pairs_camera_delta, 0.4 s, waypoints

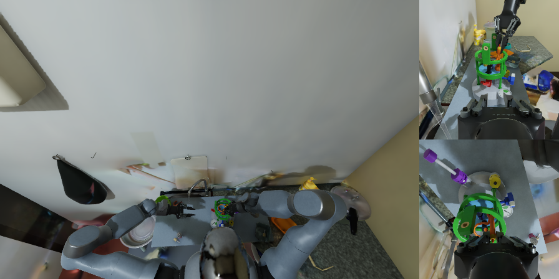R 93 464 1045, -46 47 76, -40 65 -64, 13. L -104 480 1058, 87 28 42, 11 71 -69, 33. Camera 1313, -1 -70 -72

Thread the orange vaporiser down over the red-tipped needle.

R: position x=+1 y=+1 z=+0 rotation rx=+0.2 ry=+11.4 rz=+11.1 grip=-13 | L: position x=+0 y=+0 z=+0 rotation rx=-0.1 ry=+0.0 rz=+0.0 grip=+1
